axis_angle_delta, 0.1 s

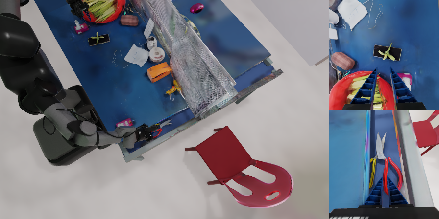R 372 -575 31, 49 -2 -87, -11 -99 -4, 11. L 403 335 255, 10 -33 -94, -98 11 -14, 31. Camera 333 -798 1320, 15 24 -96, 84 -54 0

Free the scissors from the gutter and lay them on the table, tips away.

right position: 0.2 0.2 1.5; rotation: -0.99 0.04 0.15 6.1; gripper: 0.0
left position: 0.0 0.0 0.0; rotation: -0.42 0.46 0.78 0.1; gripper: 3.2
